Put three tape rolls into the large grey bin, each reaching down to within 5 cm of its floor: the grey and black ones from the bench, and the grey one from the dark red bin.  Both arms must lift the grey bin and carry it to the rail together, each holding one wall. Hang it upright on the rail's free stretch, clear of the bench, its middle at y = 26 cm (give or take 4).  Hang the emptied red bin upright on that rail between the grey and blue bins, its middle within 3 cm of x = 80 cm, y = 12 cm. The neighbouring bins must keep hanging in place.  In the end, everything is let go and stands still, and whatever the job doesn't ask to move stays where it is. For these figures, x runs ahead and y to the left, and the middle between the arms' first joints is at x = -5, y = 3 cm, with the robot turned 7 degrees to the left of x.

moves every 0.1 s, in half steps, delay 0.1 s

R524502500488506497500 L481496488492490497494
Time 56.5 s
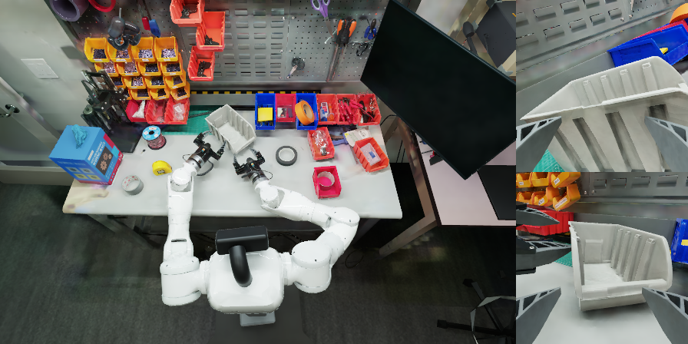C561 R480782435456512589589492545079e582759334 L452773455551509586578538450078e418782313

R548504502474510494500 L462492475484482497494
R572494506466514493500 L445484459480474496487
R588490507461518491500 L434482454476468494490
R594488508461520491500 L436480452476468494486
R592484508461518491500 L440480455478470494491
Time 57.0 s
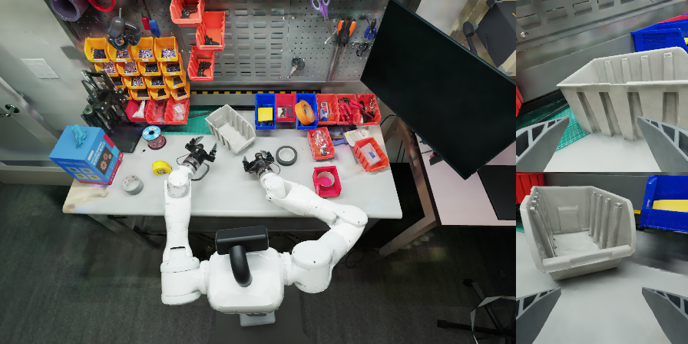C561 R498786435470545584594499534079e587753334 L438771446530526592590524463060e418784307

R592488508459518491500 L455482466484476497490
R595486514461520491500 L466484475488482497494
R589490513463520491477 L483492487494492498500
R581490513465518491477 L494490498
R561490511472514494478
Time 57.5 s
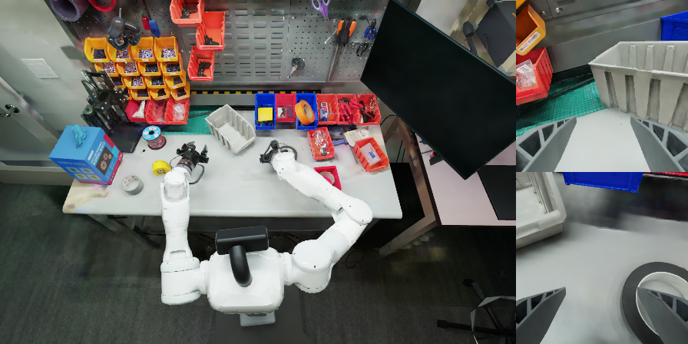C561 R518788434486574566598501520063e588746337 L431769440519534592594519473051e418785305

R547490512480510494489
R524496506490504497494e497470512
R508496505e501478506
R504498502
hold
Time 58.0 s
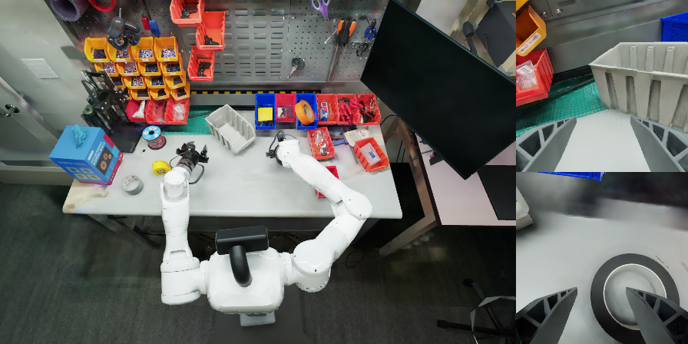C561 R526787435491582557599500515047e586740340 L431769441519534592594519473050e418785305

hold
hold
Le472490496
Le445480491
L498504500e433472488
Le431466490
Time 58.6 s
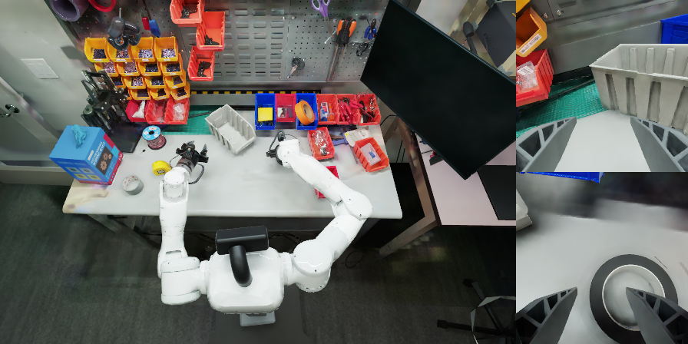C561 R526786436491582557599500515047e586740341 L431768441520534592594518473050e412783304

L496506500e427460490
L490508499e423452490
L490510499e420444491
L490510497e420438491
L490512497e422432494
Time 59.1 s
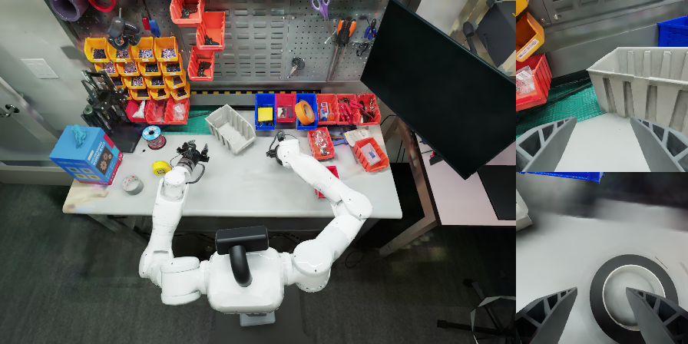C561 R526786436491582557599500515047e586740341 L432767441521533592594520472050e399775303

L488512497e424424494
L486512497496496500500e428418496
L484512497496494500500e434416499
L484512497496494500500e442414499
L482512495496496500500e446412499
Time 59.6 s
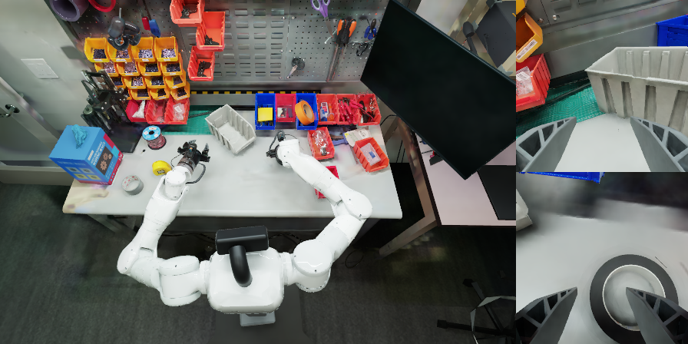C561 R526786436491582557599500515047e586740341 L433767441521533592594520472050e386762303

L478512496496494498500e450408500
L476512498496494498500e464426501
L474512498496494500500
L476508498498494498500
L484508497
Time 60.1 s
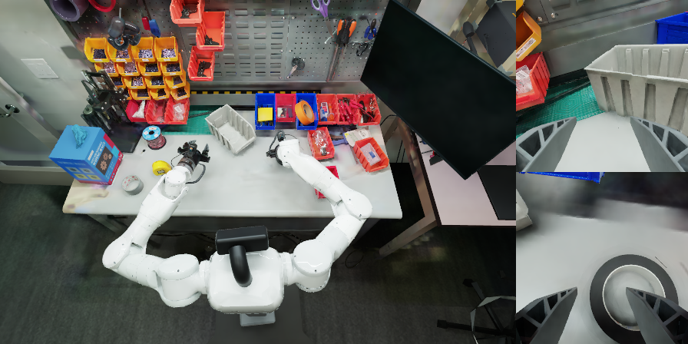C561 R526786436491582557599500515047e586740341 L432768441520534592594520472050e380750304

L490506497
L496504498
hold
hold
hold
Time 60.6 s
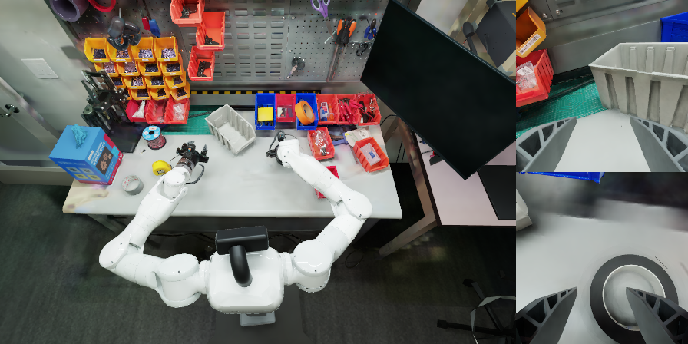C561 R526786436491582557599500515047e586740341 L431769441519534592594520473050e379747303

hold
hold
R496522504 L469500485498498500500
R491542507 L438502471494496500500
R490554505 L404504454490494499500
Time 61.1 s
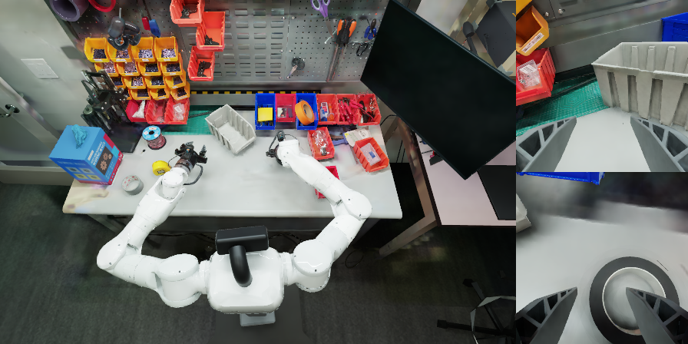C561 R526788437492581558599500515047e586740341 L427768439519535592595519473050e377745300

R491548507 L388504445490496499500
R495540512e493494507 L376502442486494501500
R497536512e493490509 L376506442482490500500
R503518508498500498460 L376502444480488498500
R502506502500500500460 L376504442480490498500
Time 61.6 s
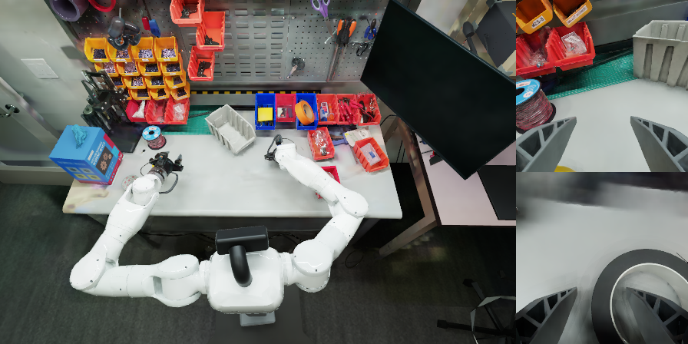C561 R524798439491582557599500515040e584742342 L400769425515546588596514476050e371728284

R498500500500500500468 L374502443480488498500
R500500500500500500482 L374504441478488498500
R500502500500500500482e502484502 L378506442476488498500
R500502500500500500482e504482502 L376506444476486498500
R502470498504500500490 L382512448476486498500
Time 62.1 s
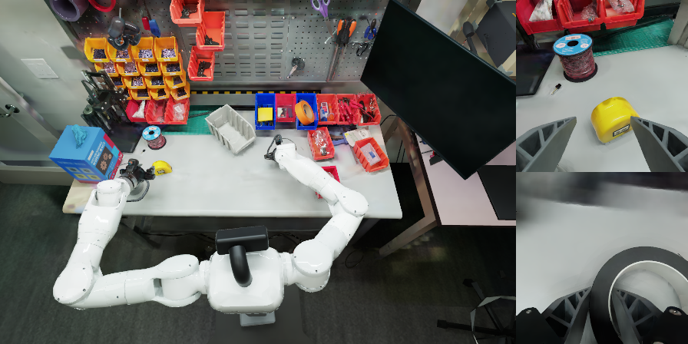C561 R524798440491582557599500515019e584740342 L371771410509562578598507483050e370716275

R502440500510500501490 L382518448476486498500
R500418504514500501490 L396536453474486496488
R498416504514500503490 L407550458472484494488
R498446504510500503490 L434548470476486494489
R500478504 L450536480482490497495
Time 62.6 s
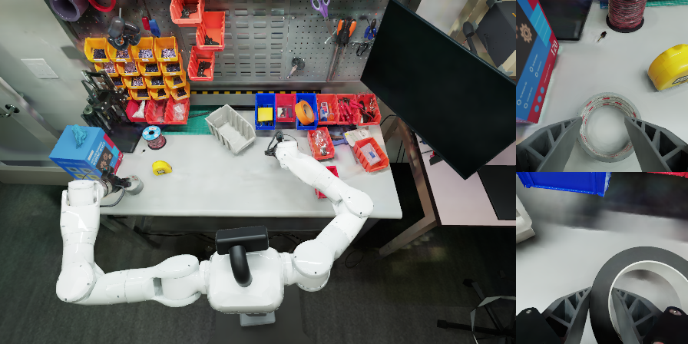C561 R524785439491577563599500515019e587737341 L345779397502579561600502494038e370719277

L477516492492496497500
Re504486500 L494500501
Re504486500 L502498502
R500496500
hold
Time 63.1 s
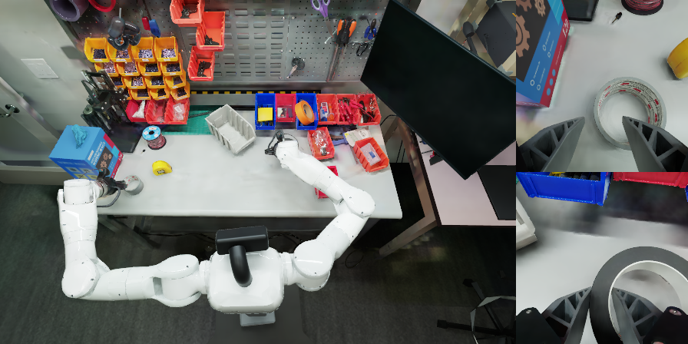C561 R524784440491577564599500514019e588735341 L340782395501582557600500497035e370724281

hold
hold
hold
hold
hold
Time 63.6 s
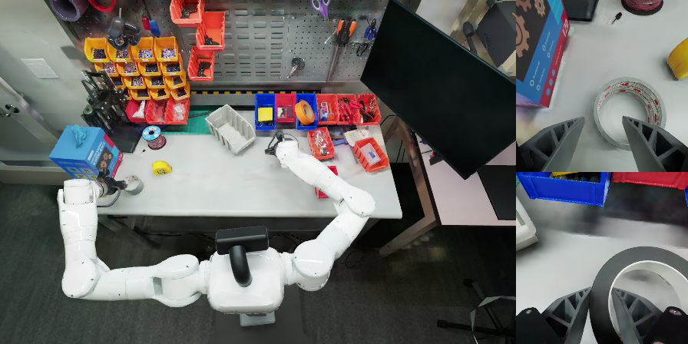C561 R524783440491576564599500514019e588734340 L340782395502582557600500497035e370725282

R490472495501500514490 L493518511
R479446490502500528490 L486536525
R475412492503502540490 L490542527
R469398487502504548490 L494538524
R462396495506504551490 L496534520
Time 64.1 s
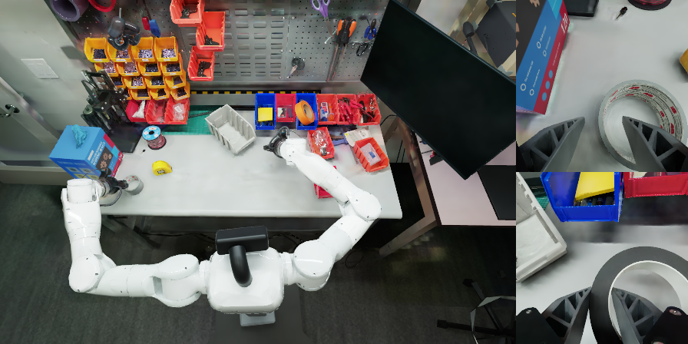C561 R518772437473573563596523514019e591733337 L338789400502582557600500497035e371729286

R454408498506504549490 L499532518
R439430507502504544490 L501518510500500500465
R428444518503502540490 L500506502500500500465
R409460531501502536490 L496500500500500500479
R398474540501504534490 L496500498500500500494
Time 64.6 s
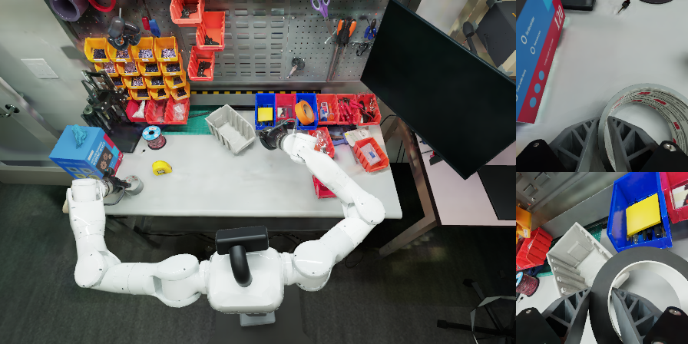C561 R503752439450554567580559513019e592733337 L339794402502582557600500497007e371733289

R382484548501502532490 L498502500500498502494e498490496
R375492556499502530490 L498502500500498502494
R376496564500502528490 L498472498504500500494
R380496566500500526490 L498440498510500499494
R397498578500502520490 L498420500514500499494
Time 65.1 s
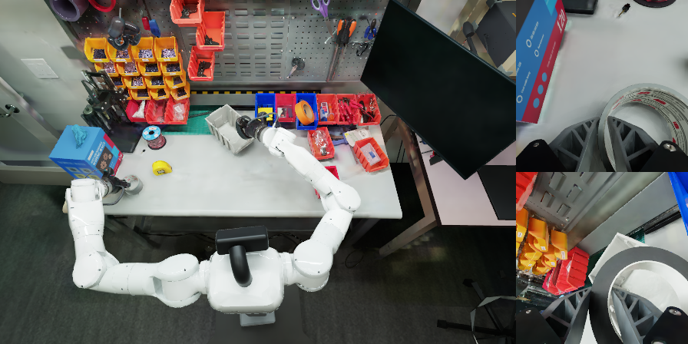C561 R476747454439537570562578512019e574739349 L338790402502581559600499497007e371731288

R408496589501502514490 L498424500512500501494
R429516578499502508490 L498456500506500500494
R445540562500502504490 L500482502
R460574541
R467590529
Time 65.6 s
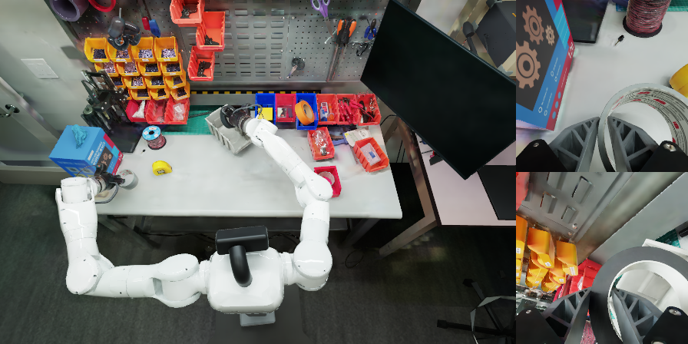C561 R458750472437530572554583513019e552739357 L338779402502577564600500496007e370727284

R476598520
R483594517
R487578511
R490566505
R492548501
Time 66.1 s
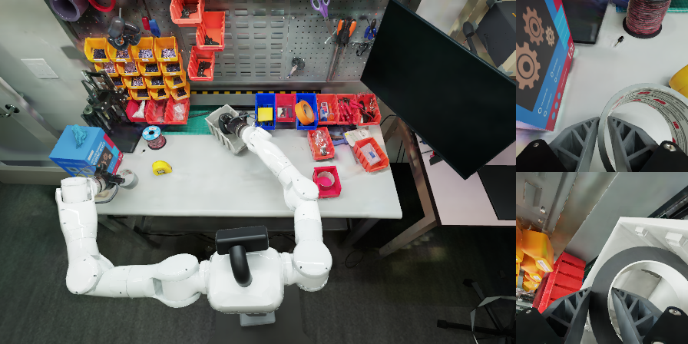C561 R454770477437530572554583512019e541742357 L338779402502577564600500497007e370727284

R494538501
R496522500
R496512498
R498506498
R498504498
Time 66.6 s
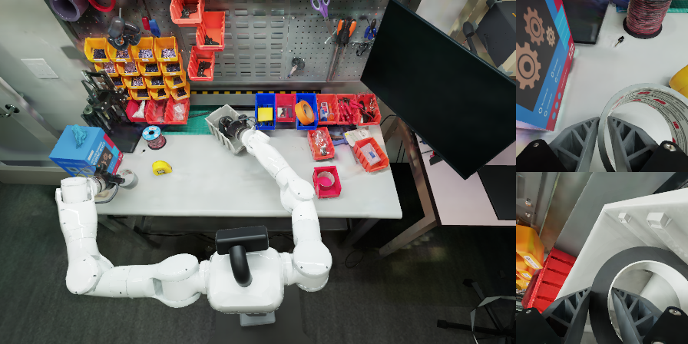C561 R453775478438531572554583512019e538744357 L338779402502577564600500497007e370726284

R498504498
R498504498
R498504498
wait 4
R500500500500500500519 L527488516506494499494
R500500500500500500519 L555476535510490495494
R500500500500500500516 L588468548511490493494
L601460559513488491494
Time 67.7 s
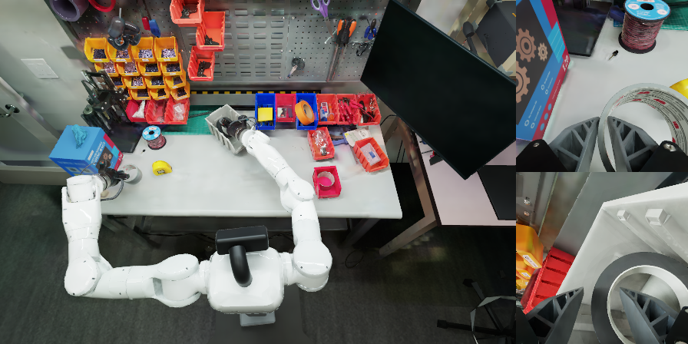C561 R453775478438531572554583512035e539744357 L345775408500573568600497503007e370726283

R511492487 L615456568515490491494
R524482472 L615458568515490493494
R546458458 L614456572514492497494
R558440449 L614452576516496501494
R571438448502494494500 L616454580518502505494e520532572
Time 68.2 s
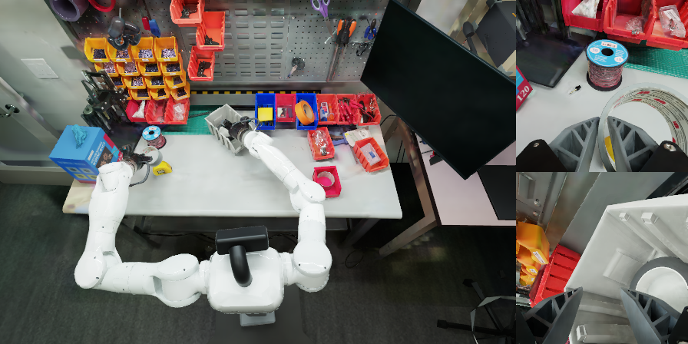C561 R457770471437532571555583511037e550746355 L370764424494565576599492514007e372733292

R580450451505486488500 L614456582517504509494e526522578
R597488462508478477500 L610462581512508519494
R607516469511472469500 L611462586514510523494
R617534470509470463500 L609466589514512525494
R617530466509468463500 L607472589512514529494e549490588
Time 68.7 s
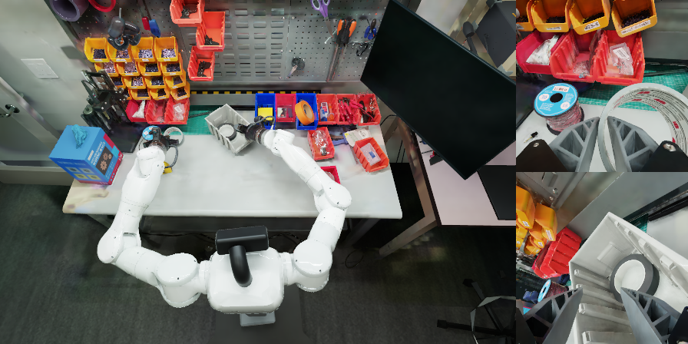C561 R477766458430540560565571528037e572741350 L396755445489553584599506509007e381740312

R620520460513468463500 L605472589509514531494e551474585
R624518454513470463500 L603468589511514531494
R621512442513470463500 L603468587511514531494
R620506438513470465500 L603474585509514531494
R620502434513470467500 L604474577507516531494
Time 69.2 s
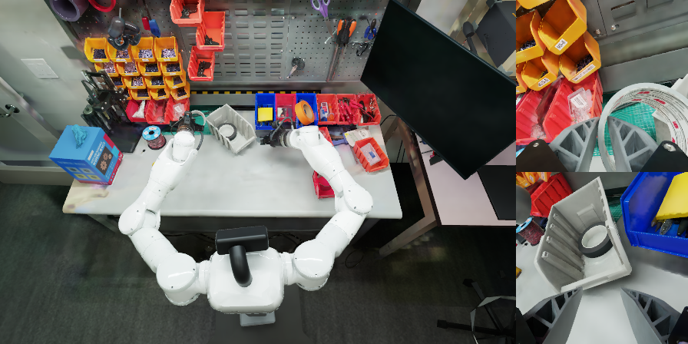C561 R504772444431558543571543556037e587732341 L421748467486540590595532500007e395736332

R622502432513472467500 L603476569505516533494
R620500428511474469500 L600480550499516534494e572444550
R618500428508476473500e549456438 L601484537493516536494e573438544
R616500427506480476500e544464435 L591490514487516539494
R619502426504482476500 L587502495481516539494
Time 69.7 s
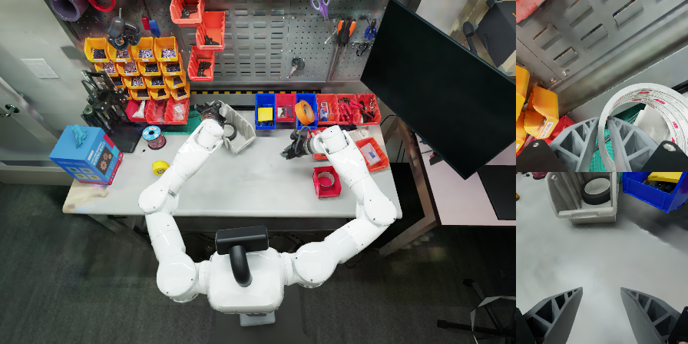C561 R532774425439573531561518577037e600723328 L447744480489538592580558486007e413726346

R617500425504484480494 L561524495480512528494
R615502425501484482494 L540540503480508520494
R615504425501484482493 L505568512481504510494e541478509
R613502425501484482500 L491580517484502505494e537492509
R606500429501486484500 L472582518486498503494
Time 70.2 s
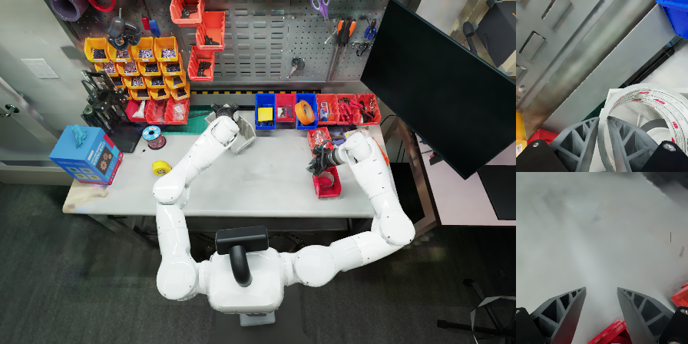C561 R563776404450584522547505588028e608720311 L458757481489553584567566466007e427718350

R598500432501488484500 L480582518488498501494
R577500446501492488500 L487574511490498499494
R557500461503494492500 L489562507492500499494
R530498480 L494544503494500501494
R511498493 L494536501
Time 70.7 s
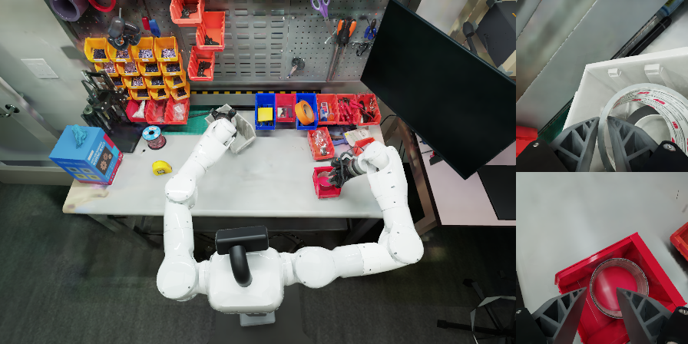C561 R580777392457588519541500591028e611722301 L455771484490559580567563462007e433721351

L500520500
L498512500
L500504500
L500504500
L500504498
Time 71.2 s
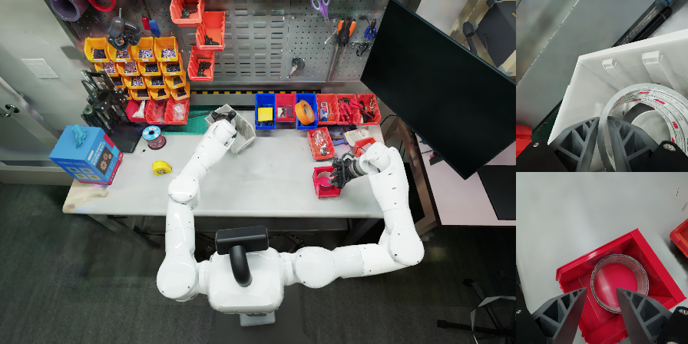C561 R581776391457588519541500591028e611722300 L454774484489560579567563462007e435723352

L500504498
L500504498
hold
hold
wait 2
R484510495 L500500500498500498520
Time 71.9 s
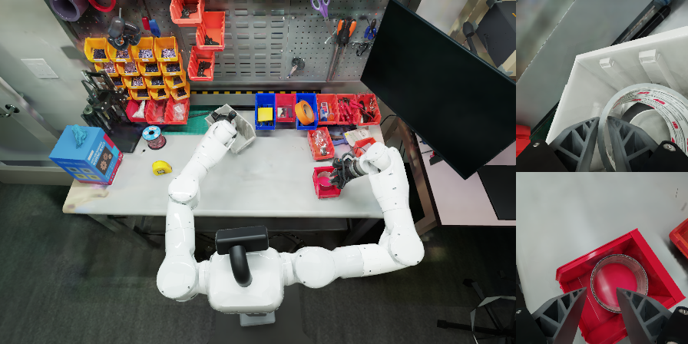C561 R581776391457588519541500591028e611722300 L454775484489560579567564461007e435723352

R469520487 L500500500498500498520
R471548490 L500498502500500500515
R480570496 L504498502
R486568499 L503484486
R486556499 L502472470
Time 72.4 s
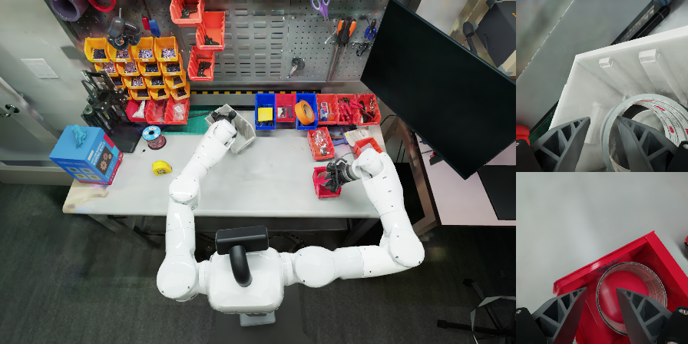C561 R575785391457588520541499591028e611723298 L454775483489560579567563461025e434723351

R488538501 L508444456506500499500
R490530499 L512426447510502499500
R494516500498498500472 L508418451516502495500e420476475
R496510498498498500472 L499416460523500490500e424482472
R500504500498500500486 L476442480526496480500
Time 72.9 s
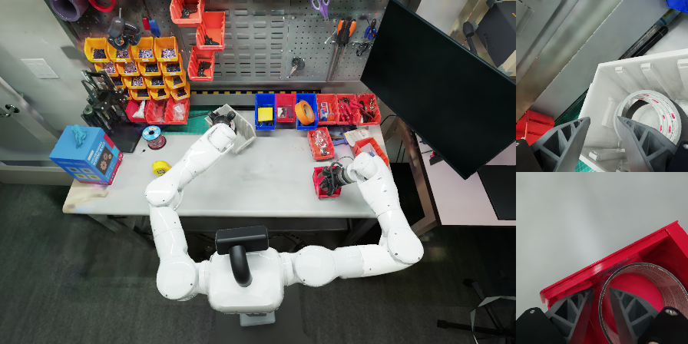C561 R573792391457588519540499592010e611723299 L455759473489553584569565468025e417720347

R502506498 L460470495527494468500
R502506498 L444502497521488462500
R500506498 L440512493515488459500
R500472498 L444512475505484460500e451528466
R500440498 L441512461497482462500
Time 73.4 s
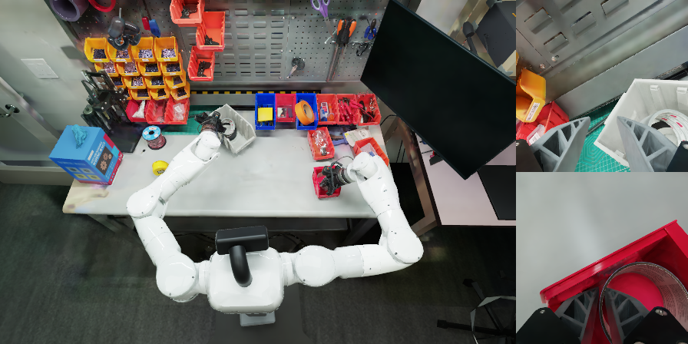C561 R573791391457588518540500592005e611723300 L443752470494537593587547487025e401726339

R500414506506500504496 L453504442491482461500
R499412510507500509496 L448504427485478461500
R503412508510502519496 L457502418481476462500
R501412508514502527496 L457504412479476464500
R506446504511502517496 L467506411484476471505
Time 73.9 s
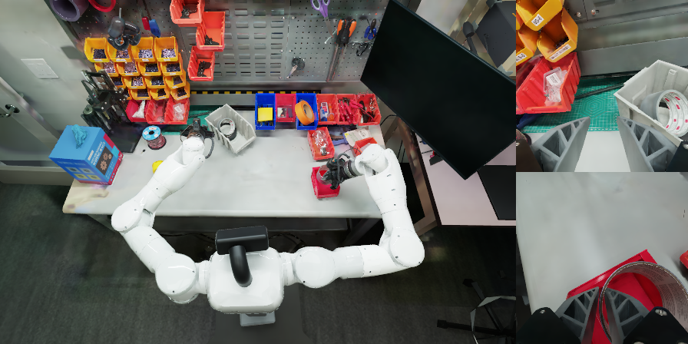C561 R572772391448583521539501592005e611722299 L430754453490550586599514503025e390729330

R508482505504502504496 L469508413490474475505
R502496502 L488516425495478486507
R502496502 L493516437499480494505
L505514466498492498500
L505506490
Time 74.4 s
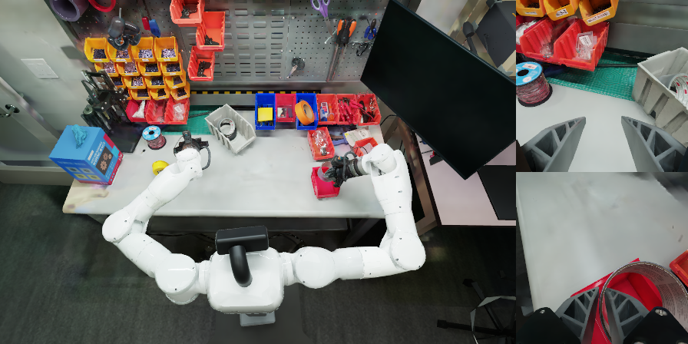C561 R573768391445580523540501592005e611723297 L425756435481557580597500523033e385731323

hold
hold
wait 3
R473486512507510507496
R448472522513520513496
R421468530513528515496
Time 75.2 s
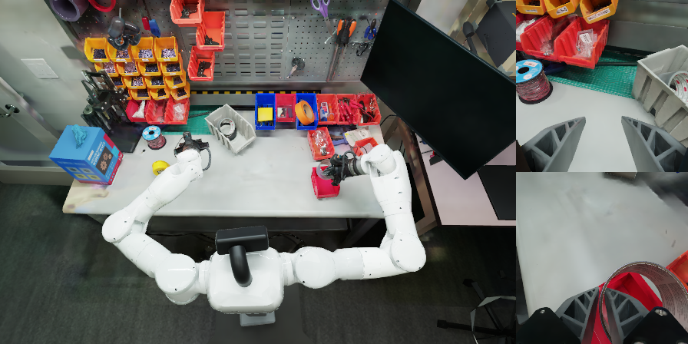C561 R569766394443577530545499589005e611723297 L425756434481557580597500523034e385731323

R408468541511532517496
R396480547501530516496
R397492556493530513496
R393500561487528511496
R390502563485528511496
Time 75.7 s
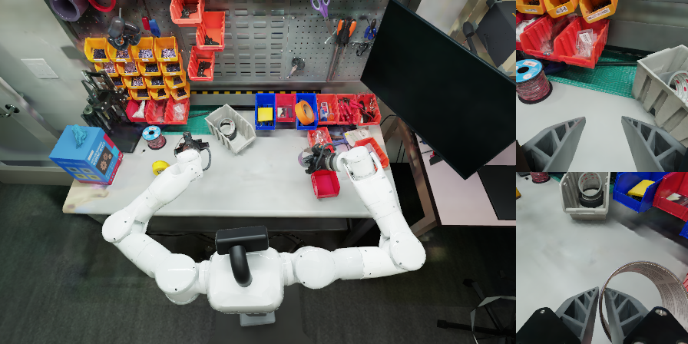C561 R547759408445567549570506571005e610722300 L425756434481558580597500523034e385731323

R388508565483528509496
R388510565481526508496
R388508567481526510496
R390506571483528511496
R390506571481528510496
